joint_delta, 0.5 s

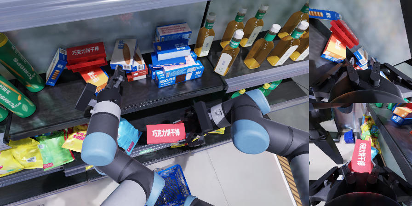R joints -218 -110 131 -88 -50 -133, 371 -168 1029, 17 68 -71, 99 -11 12, 64. L joints -228 -84 127 -211 -57 -62, 570 16 1193, 95 -25 -18, 0 -59 80, 56. Camera 159 -6 1631, 51 -15 -85, -28 -96 0

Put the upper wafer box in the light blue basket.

R430703644218393394490 L498497502501503500501
